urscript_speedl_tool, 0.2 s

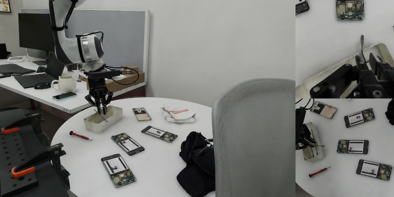R -185 387 837, 22 92 -33, -81 -1 -58, 15. Camera 465, 2 35 94, 100 -4 0

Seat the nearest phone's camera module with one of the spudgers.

speedl(in_tool([-0.013, -0.002, 0.025, 0.01, 0.00, 0.00]), a=5)
rq_move(209)
